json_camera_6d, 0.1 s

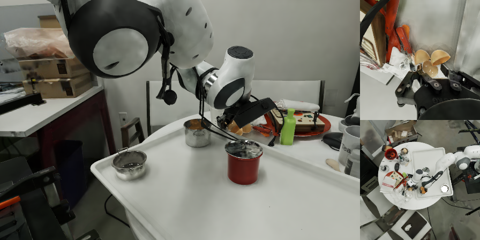R 198 25 894, 11 60 79, -86 46 -23, 63. Camera 403, -6 -92 -39
{"arm": {"position": [0.198, 0.025, 0.894], "rotation": [0.502, 0.653, -0.567, -0.858, 0.460, -0.230], "gripper": 0.063}}

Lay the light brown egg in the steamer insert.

{"arm": {"position": [0.201, 0.019, 0.894], "rotation": [0.500, 0.659, -0.562, -0.859, 0.461, -0.224], "gripper": 0.062}}
